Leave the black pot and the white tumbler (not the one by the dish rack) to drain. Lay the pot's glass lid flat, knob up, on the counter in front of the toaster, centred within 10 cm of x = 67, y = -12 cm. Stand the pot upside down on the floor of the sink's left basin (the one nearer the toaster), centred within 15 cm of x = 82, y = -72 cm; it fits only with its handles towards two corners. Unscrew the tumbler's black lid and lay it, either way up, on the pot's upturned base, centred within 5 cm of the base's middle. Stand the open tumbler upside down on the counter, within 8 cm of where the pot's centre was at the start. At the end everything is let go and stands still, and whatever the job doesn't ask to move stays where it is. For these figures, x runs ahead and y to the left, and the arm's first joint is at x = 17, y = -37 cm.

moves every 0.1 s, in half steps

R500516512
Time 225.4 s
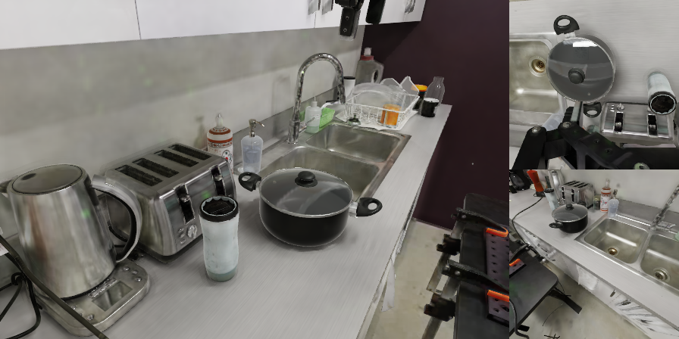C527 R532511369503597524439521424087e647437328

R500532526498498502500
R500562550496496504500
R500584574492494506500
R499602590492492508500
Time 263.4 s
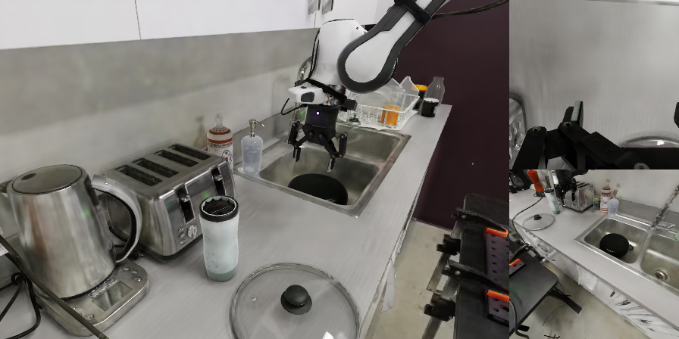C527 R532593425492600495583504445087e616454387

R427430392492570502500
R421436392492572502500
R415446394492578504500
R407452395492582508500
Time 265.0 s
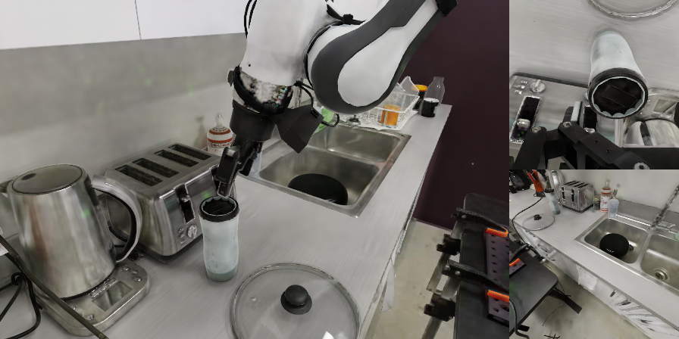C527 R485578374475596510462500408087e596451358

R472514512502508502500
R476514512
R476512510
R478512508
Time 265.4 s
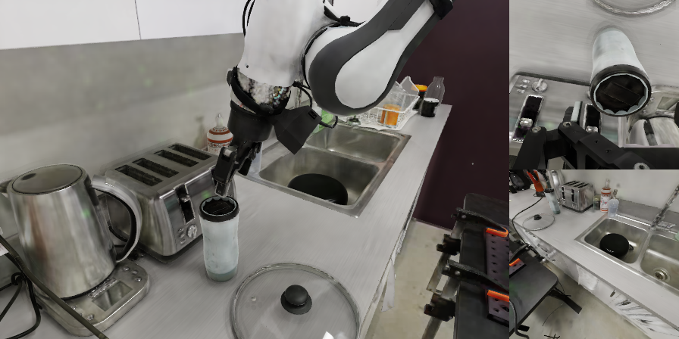C527 R485578375475596511460500408087e595451358

R480512504
R486510502
R490506500
R496502500
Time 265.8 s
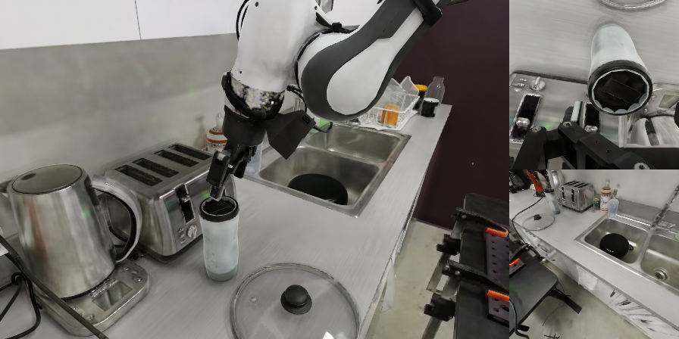C527 R482580376475596512459501409087e593453358

hold
R504496500
R504496500
R504496500
R504496500
R504496500
R504496500
R504496500
R504496500
R502512502
R498528506
R494542506
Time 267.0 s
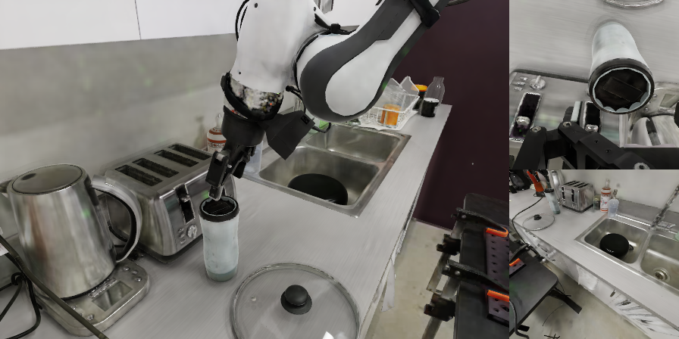C527 R482580376475596512459501409087e592453359

R490554506
R486558504
R480558504
R476556504
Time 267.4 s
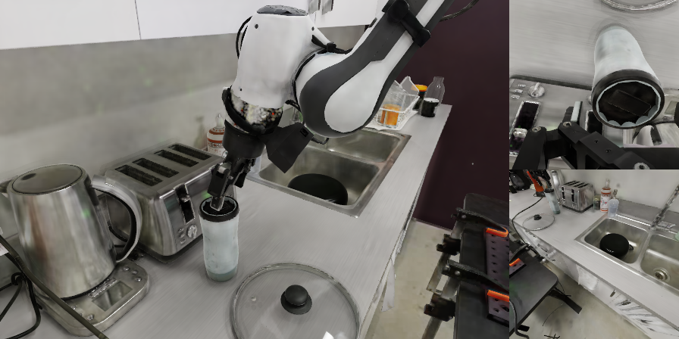C527 R482587377475596512459501409087e589456360

R474556504
R474556504
R474556504
R474554506
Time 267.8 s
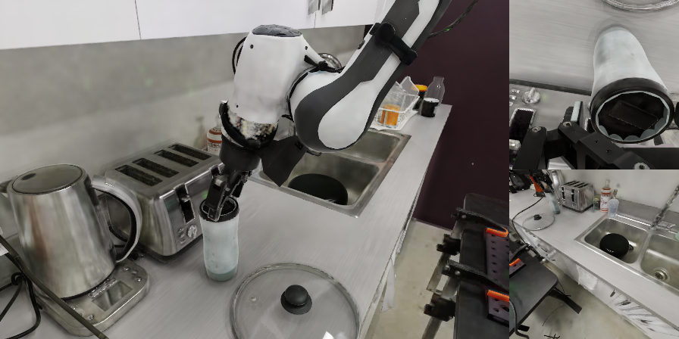C527 R481593378475596512459501409087e585460361

R474550506
R478538504
R484528502
R494528504
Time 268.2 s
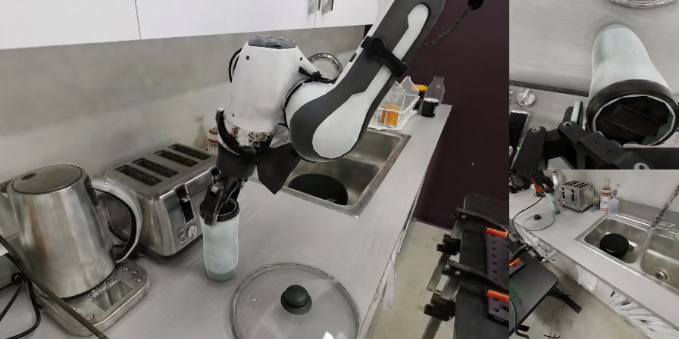C527 R479597378475596512459501409087e583463361

R494522502
R494516502
R492514502
R492512502
R492512502
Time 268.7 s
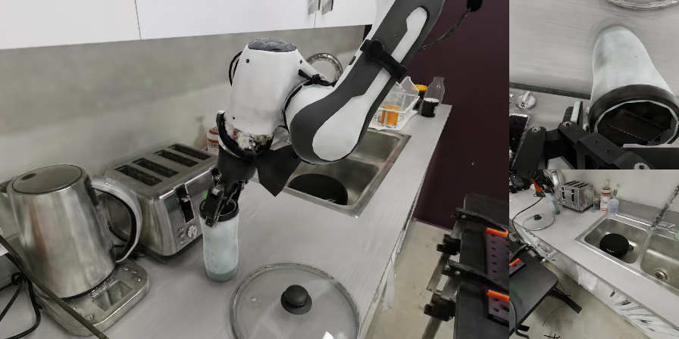C527 R479597378475596512459501409087e582463361

R492512502500502500460
R494512502500500500460
R494510502500500500460
R498510500500500500460
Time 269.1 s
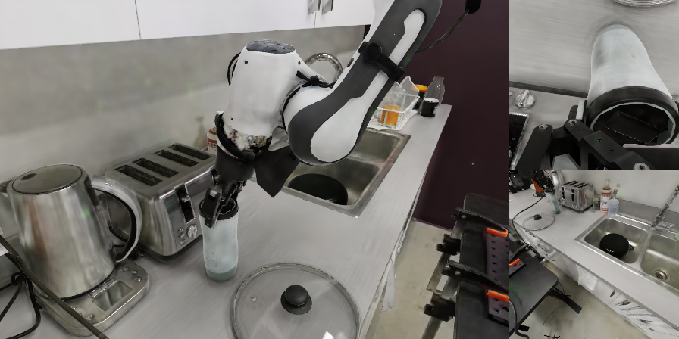C527 R478598378475596512459501409080e582464361

R500510500500500500460
R502510500498500498460
R502510500
R502510500
R504510500
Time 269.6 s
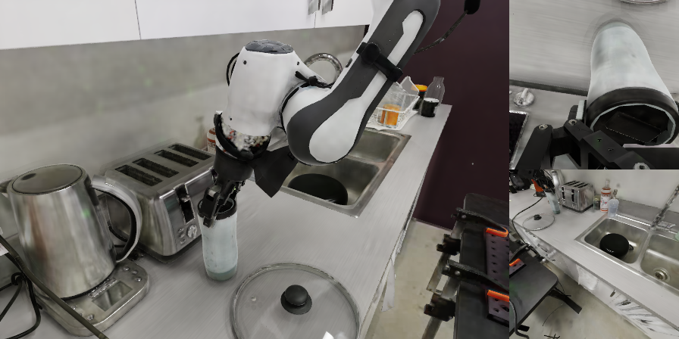C527 R477598378474596512459501409080e582464361

R506510498
R506510498
R506510498
R506510498
R508510498
R508510498
R508494498
R508478498
R514468504
R522460510498502498490
R542458526498504498490
R560458538498506498490
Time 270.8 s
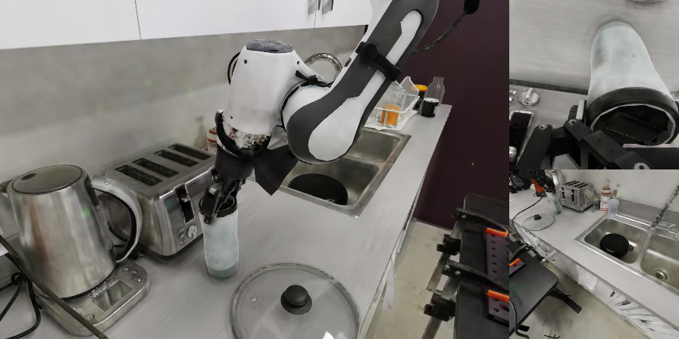C527 R478597381475596513457501410080e582464362

R586456552498508498490
R604456563498510498490
R614456569498510500490
R618456571500508502490
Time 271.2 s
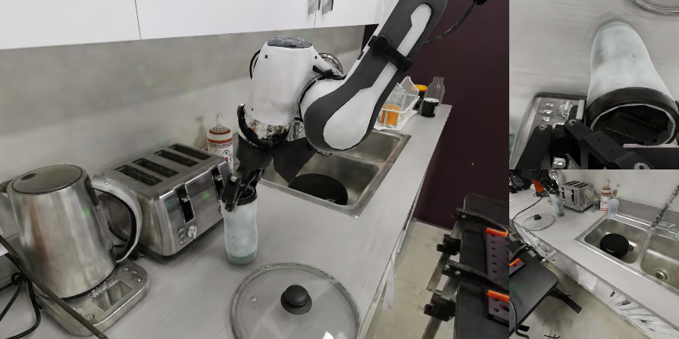C527 R489597392477596514451501413080e587460366

R620456569500508502490
R620456567500508502490
R618456565500508502490
R618456565500508502490
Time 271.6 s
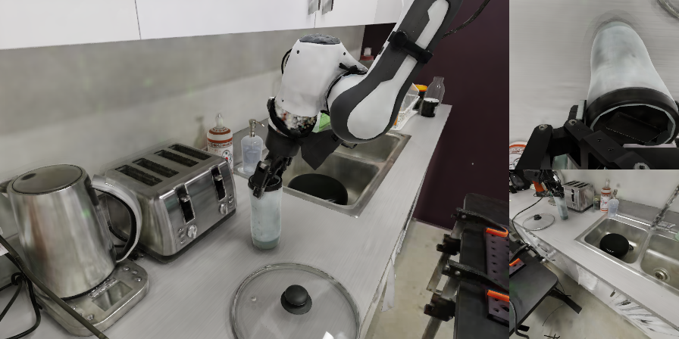C527 R504597404478596515446501416080e594456369

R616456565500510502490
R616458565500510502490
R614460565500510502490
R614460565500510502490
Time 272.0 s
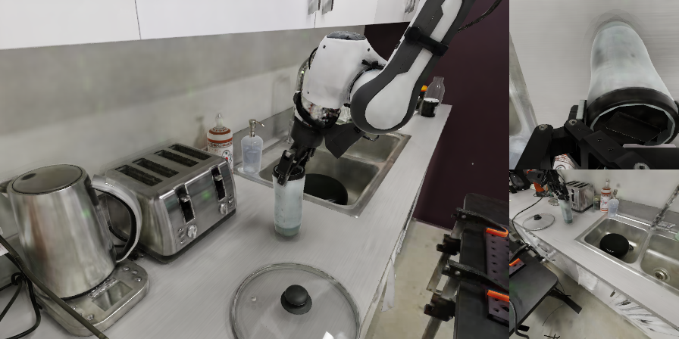C527 R519595417479596517440501420079e601453372

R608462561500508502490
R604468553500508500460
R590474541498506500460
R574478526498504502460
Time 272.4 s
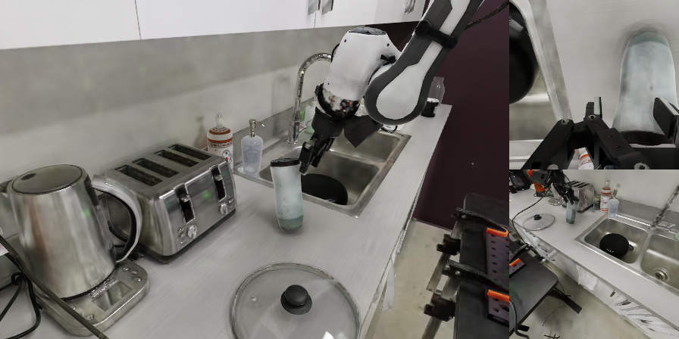C527 R532594428480596518436501423050e607450375

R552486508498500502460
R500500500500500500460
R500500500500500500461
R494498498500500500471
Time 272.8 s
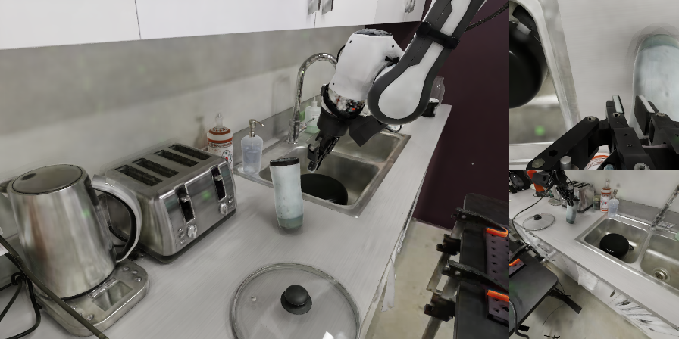C527 R535595430480596519435501424014e608450376

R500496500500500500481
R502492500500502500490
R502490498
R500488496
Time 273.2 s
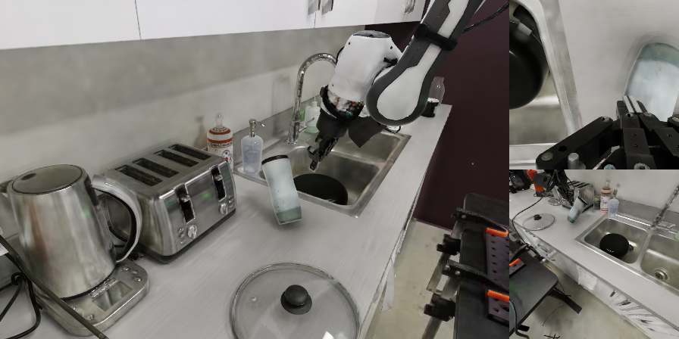C527 R535596431480596519435501424000e607451376

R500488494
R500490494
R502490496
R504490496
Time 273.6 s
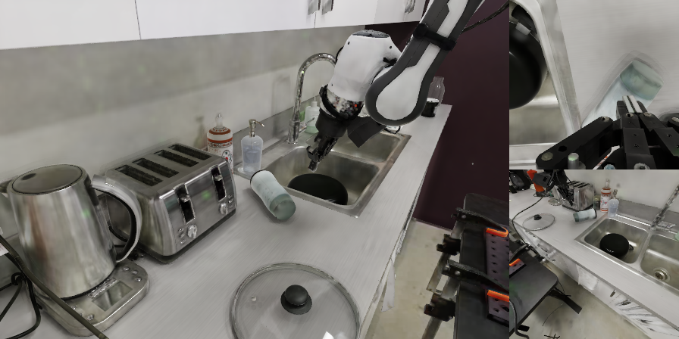C527 R534595430480596519435501424000e607451376

R504490498
R506492498
R508496496
R508500494
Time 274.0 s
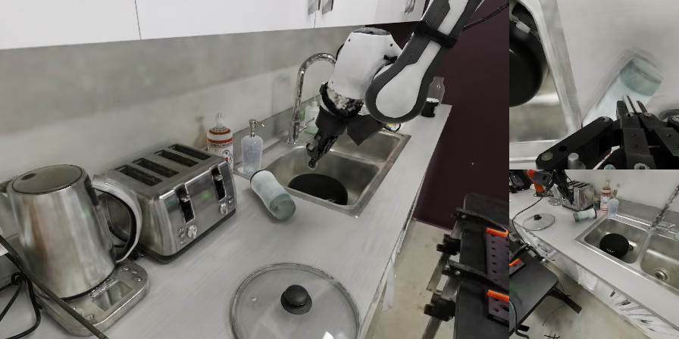C527 R534594431480596519434501425000e608450375

R508502494
R506502496
hold
hold
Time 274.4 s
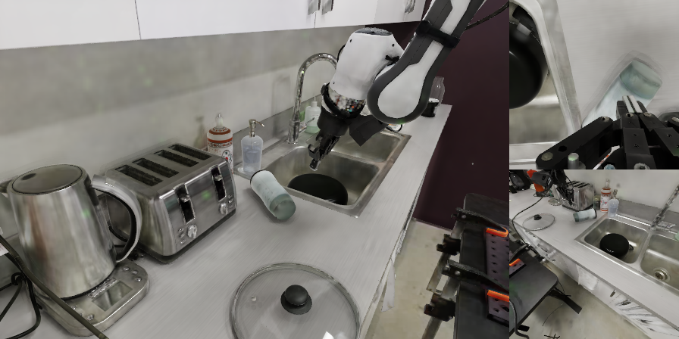C527 R535594430480596519435501424000e608450375

hold
hold
R490514508496504498540
R482528512492508496540
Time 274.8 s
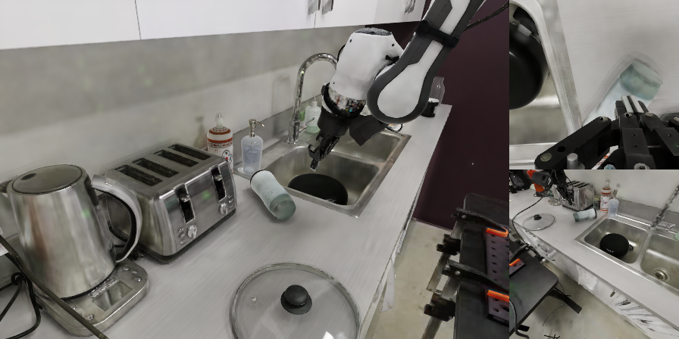C527 R535594430480596519434501425002e608450375

R460554526484516490540
R436576536476524486540
R412588547468534482540
R398594557462542478540
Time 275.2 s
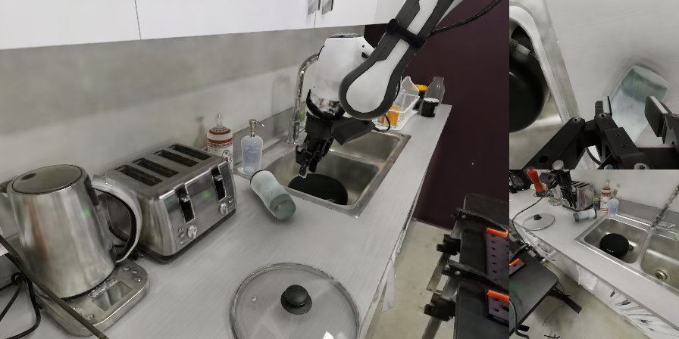C527 R531601432492599509426500433043e603456380

R396584561460548478540
R398572563460550478539
R408558559462548478530
R416550558464546480521
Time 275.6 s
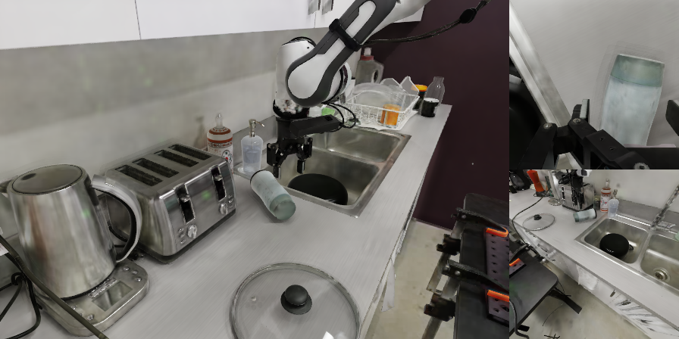C527 R520606438504599490413499450080e594470389

R430544550472538484512
R442542544480532488500
R460538532488522492500
R472534524494516494500
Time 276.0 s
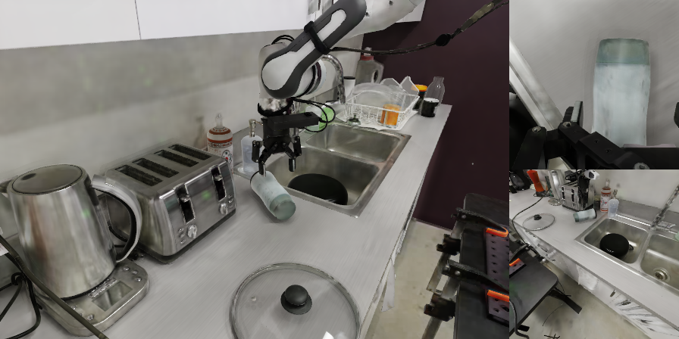C527 R514608442508598479408499460087e589481394

R480528518496512496500
R486524514498510498500
R490520514500510498500
R492520514500510498500
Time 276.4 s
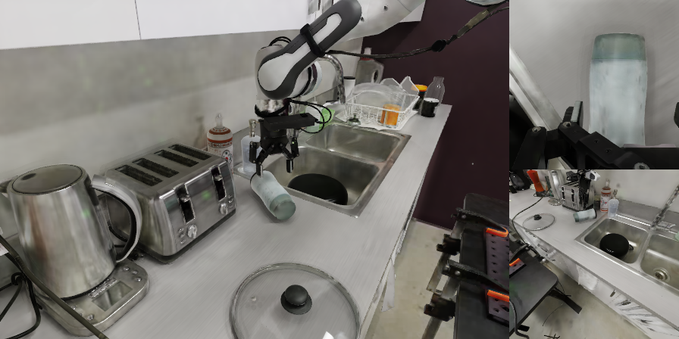C527 R512610443509597478407500462087e588484395

R494518512500508498500
R496514510
R498508508
R500502504
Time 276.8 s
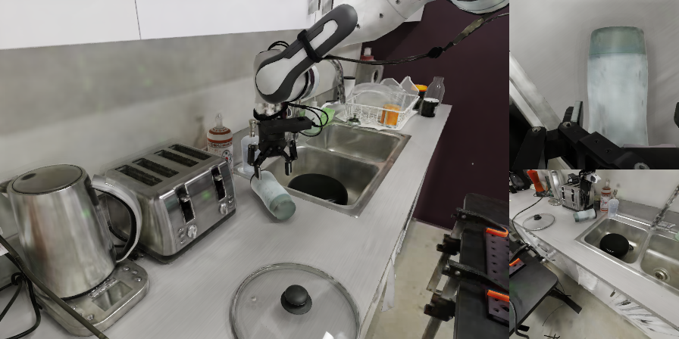C527 R511612444509597477406500465087e587487396

R502496502
R504494502
R506496502
R506496500
